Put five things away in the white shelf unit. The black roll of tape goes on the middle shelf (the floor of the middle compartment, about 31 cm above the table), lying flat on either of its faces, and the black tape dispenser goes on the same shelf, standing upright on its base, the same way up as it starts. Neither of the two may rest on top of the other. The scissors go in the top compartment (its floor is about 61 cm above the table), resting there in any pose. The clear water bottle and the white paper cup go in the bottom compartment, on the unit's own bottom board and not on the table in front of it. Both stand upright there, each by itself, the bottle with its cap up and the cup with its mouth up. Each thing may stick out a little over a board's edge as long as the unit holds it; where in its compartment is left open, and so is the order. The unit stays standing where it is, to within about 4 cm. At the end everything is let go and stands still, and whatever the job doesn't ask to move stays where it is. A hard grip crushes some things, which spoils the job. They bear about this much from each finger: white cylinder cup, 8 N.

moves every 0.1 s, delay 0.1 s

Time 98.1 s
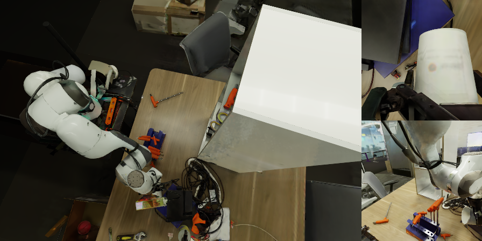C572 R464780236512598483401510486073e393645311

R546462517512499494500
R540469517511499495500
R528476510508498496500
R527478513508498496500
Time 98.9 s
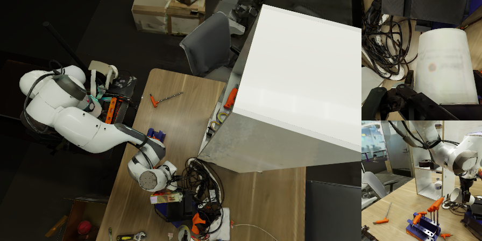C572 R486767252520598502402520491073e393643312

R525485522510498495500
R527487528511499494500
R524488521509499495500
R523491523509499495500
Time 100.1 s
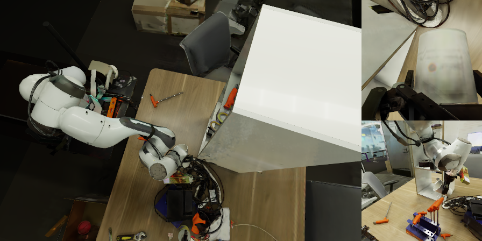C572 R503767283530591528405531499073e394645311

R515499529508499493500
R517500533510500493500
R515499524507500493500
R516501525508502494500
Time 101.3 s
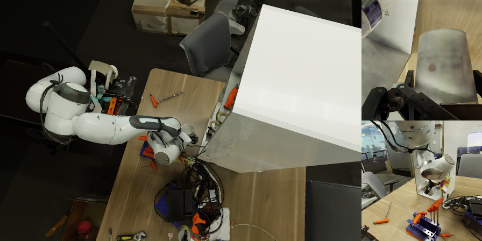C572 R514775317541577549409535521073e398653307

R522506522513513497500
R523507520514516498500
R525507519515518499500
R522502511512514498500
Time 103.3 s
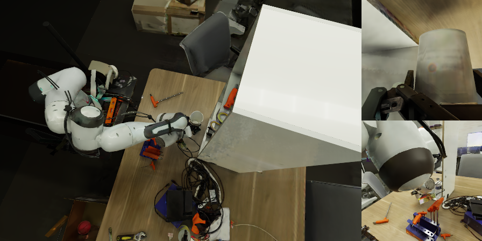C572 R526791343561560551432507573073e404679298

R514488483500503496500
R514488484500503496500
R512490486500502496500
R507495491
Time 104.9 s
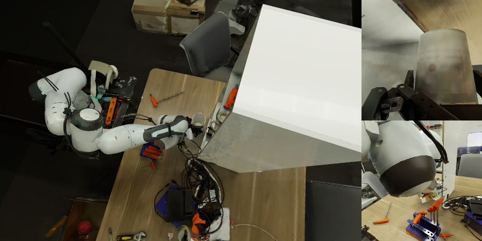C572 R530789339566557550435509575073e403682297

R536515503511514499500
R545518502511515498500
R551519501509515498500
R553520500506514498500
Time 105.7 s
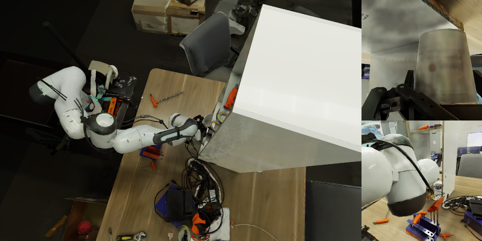C572 R550794341577548543451500587073e411702303

R527512496501505500500
R523511498501504501500
R519509499502503501500e518502523
R514510500e515500520
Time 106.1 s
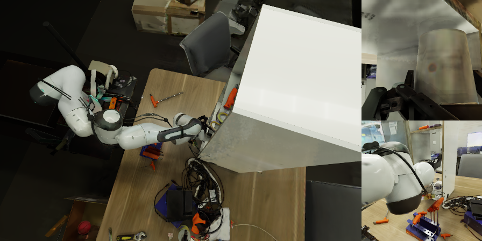C572 R557797341579547540455500589073e416706308

R510511499
R507510498
R506510499
R505510500
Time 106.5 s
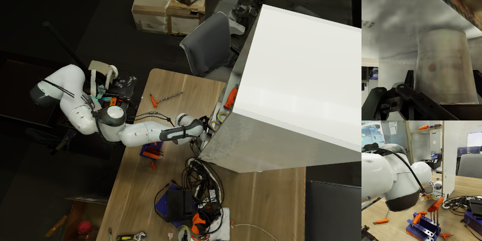C572 R559800341579547540456499590073e418707312

R504508501
R503507501e507498510
R502505501e506497509
R502504501
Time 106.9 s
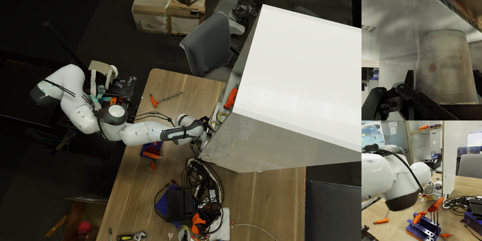C572 R560801340579547540456498590073e419708313

R501504501
R501502501
hold
R501498501
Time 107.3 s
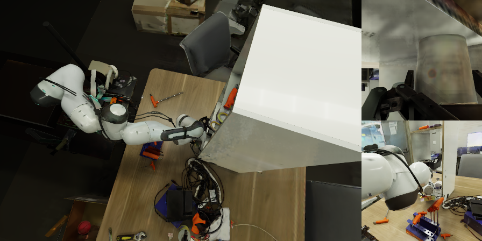C572 R560802341579547540456498590073e420708314

R501498500
hold
hold
R498502500
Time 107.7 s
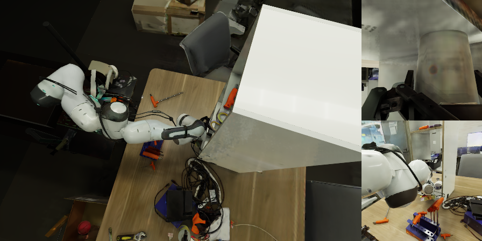C572 R561801340579547539456500590073e421706315

R498502501
hold
hold
hold
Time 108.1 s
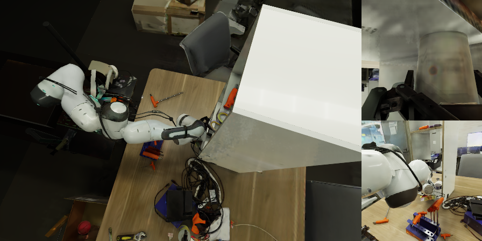C572 R560802340579548539456499590073e421706315

R499501501500500500509
R499501501500500500509
R499501501500500500507
hold
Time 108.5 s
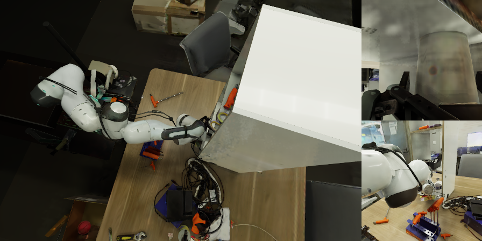C572 R560802340579548539456499590083e421706315

hold
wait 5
R489492494
R478486488
R467479485
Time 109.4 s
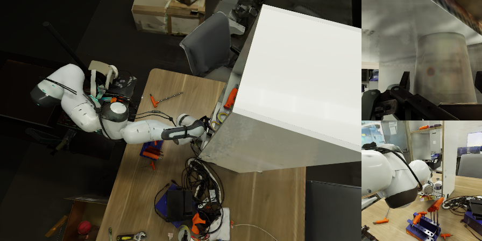C572 R559802340579548539456498590082e420706314

R458474483
R453471484
R462477491
R454473498499497500500
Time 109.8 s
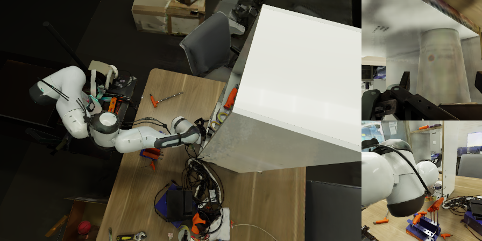C572 R551796335580546538458498591082e411704303

R445469504498497501500
R443468507498497501500
R446468507e444510463
R462479505e459512475
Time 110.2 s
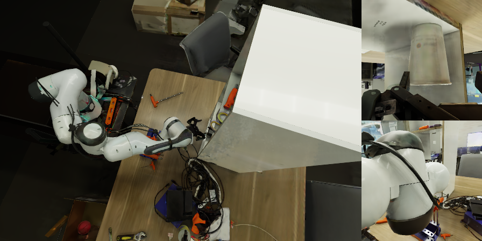C572 R538788334579548538458498591082e400702293

R477489506
R489497507
R496500506
R499501504
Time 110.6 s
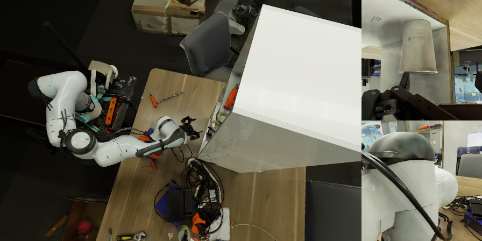C572 R530784334579547540456498590082e391704287

hold
hold
hold
hold
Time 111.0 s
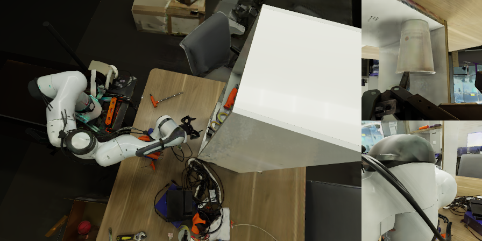C572 R530784335579547540456499590082e391705287

hold
hold
hold
hold
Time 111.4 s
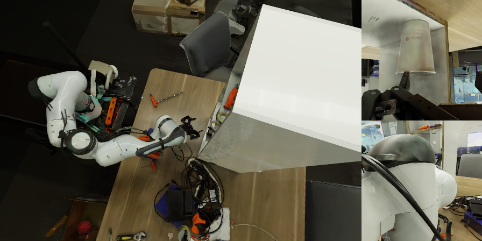C572 R530784335579547540456499590082e391705287

hold
hold
hold
hold
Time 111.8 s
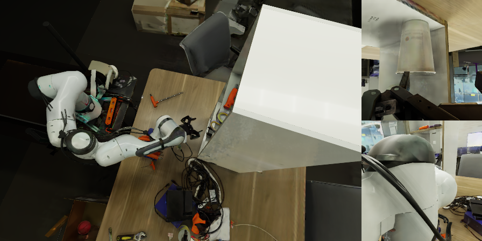C572 R530784335579547540456499590082e391705287

hold
hold
hold
hold
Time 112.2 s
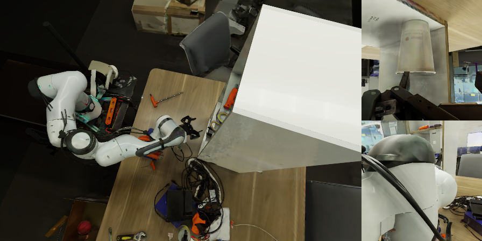C572 R530784335579547540456499590082e391705287

done
